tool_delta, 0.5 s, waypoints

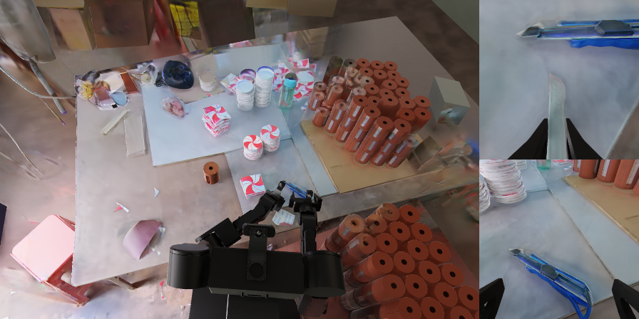R 328 1283 598, 8 37 92, 100 0 -8, 99. L 213 1357 613, 40 76 50, 80 -2 -60, 16. Camera 1384, 1 85 53, 100 -2 0

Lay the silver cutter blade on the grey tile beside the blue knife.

L501500500500501501534
